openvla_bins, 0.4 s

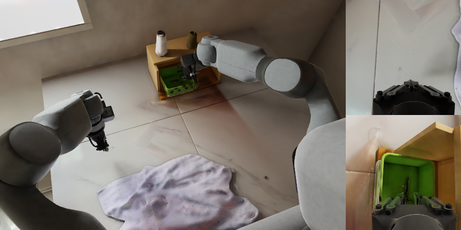R 27 -172 1205, -34 19 92, -33 -94 7, 22. L -250 134 1007, 3 52 85, 40 78 -49, 2. Camera 961, 0 -56 -83

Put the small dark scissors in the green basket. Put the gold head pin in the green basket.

145 129 89 125 131 127 64 180 63 148 161 125 73 0
